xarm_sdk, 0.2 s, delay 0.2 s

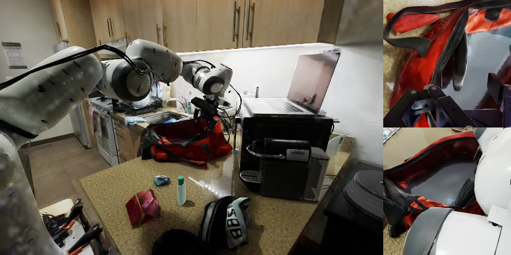R 759 152 187, -9 37 -92, -18 91 38, 62. Camera 93 -515 530, 63 70 -33, 74 -67 -2
arm.set_servo_cartesian([759.2, 152.4, 187.1, 157.5, -0.8, -168.4])
arm.set_gripper_position(599)

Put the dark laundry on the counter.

arm.set_servo_cartesian([756.1, 167.4, 156.2, 157.7, -0.4, -168.7])
